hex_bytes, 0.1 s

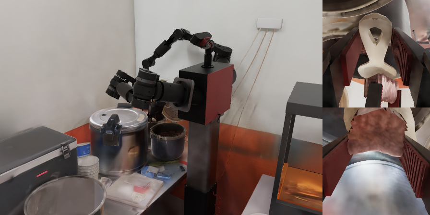R -113 775 2046, 0 100 -9, 86 -4 -50, 48. L -59 810 1957, -15 78 60, -93 9 -35, 33. Camera 1045, 0 34 94, 100 0 0

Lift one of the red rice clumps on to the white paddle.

8008008008008008007497FA801806800800800FFF
